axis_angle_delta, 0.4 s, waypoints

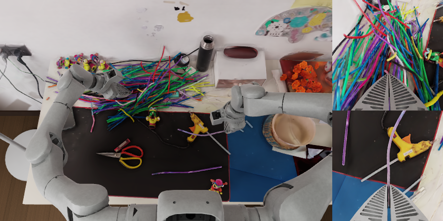R 397 -208 78, -1 -1 -100, 98 21 -1, 3. L 601 236 30, 21 -49 -84, -92 -39 0, 0. Camera -15 40 1256, 39 1 -92, 0 -100 -1

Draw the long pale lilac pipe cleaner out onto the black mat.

right position: -9.2 4.1 -0.6; rotation: 0.11 -0.29 -0.95 2.0; gripper: 0.0
left rotation: 0.04 -0.31 0.95 0.4
